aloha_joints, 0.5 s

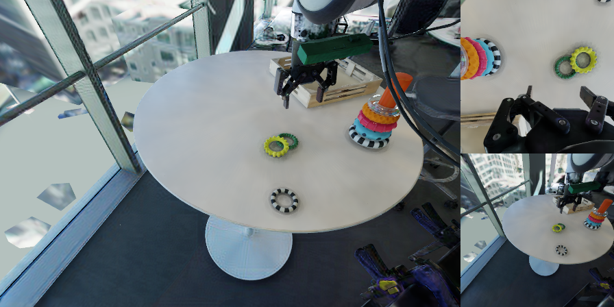R joints 12 29 -5 -99 1 119 27, 622 83 103, -14 -6 -99, 30 95 -10, 88. Camera 276 493 443, 60 -33 -73, -48 -88 1
[0.215, 0.507, -0.083, -1.721, 0.009, 2.082, 0.467, 1.00]

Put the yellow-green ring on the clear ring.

[0.373, 0.425, -0.097, -1.966, -0.143, 2.405, 0.748, 1.00]
